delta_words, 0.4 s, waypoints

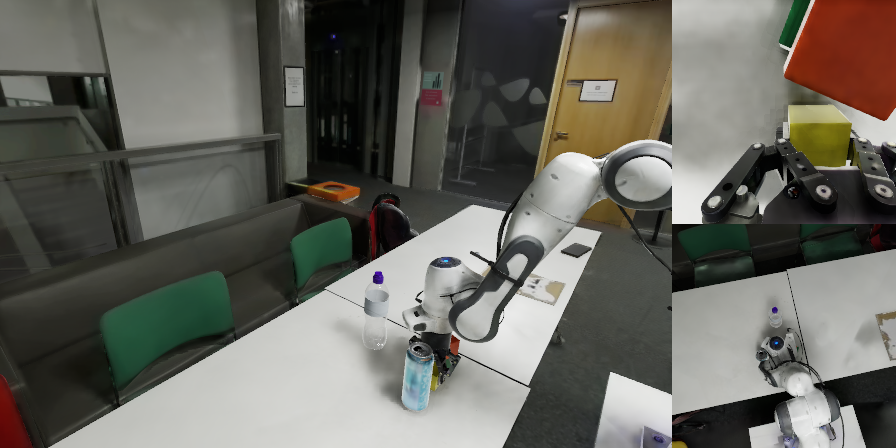R 265 725 772, 0 100 0, 78 0 -62, 50. Camera 748, 0 35 94, 100 -1 0

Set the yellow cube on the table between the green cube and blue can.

R right 0 tipaway 0 open 38
